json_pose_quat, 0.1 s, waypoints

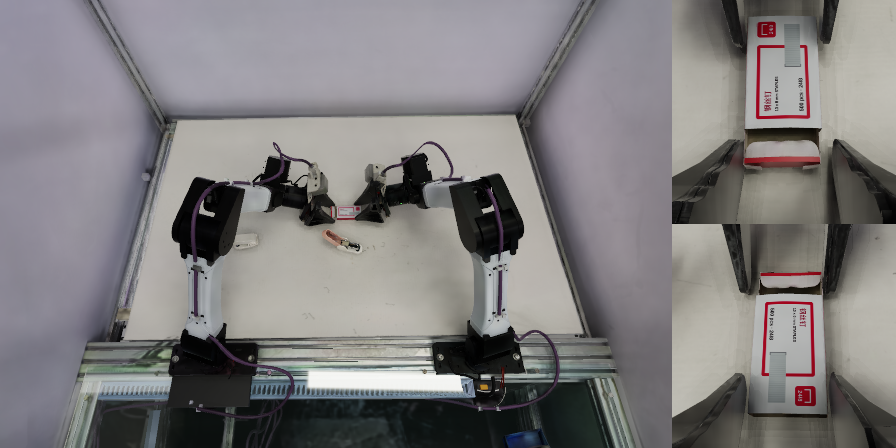R 391 -41 25, -2 95 -30, 100 1 -3, 44. L 388 34 18, 0 -94 -35, -100 0 0, 44. Camera -161 10 946, 48 1 -88, 0 -100 -1
{"right": {"position": [0.391, -0.041, 0.025], "rotation": [0.429, -0.574, -0.566, -0.409], "gripper": 0.044}, "left": {"position": [0.388, 0.034, 0.018], "rotation": [0.406, 0.579, -0.581, 0.403], "gripper": 0.044}}

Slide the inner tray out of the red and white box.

{"right": {"position": [0.392, -0.040, 0.025], "rotation": [0.425, -0.573, -0.567, -0.412], "gripper": 0.035}, "left": {"position": [0.390, 0.042, 0.018], "rotation": [0.406, 0.579, -0.578, 0.407], "gripper": 0.037}}
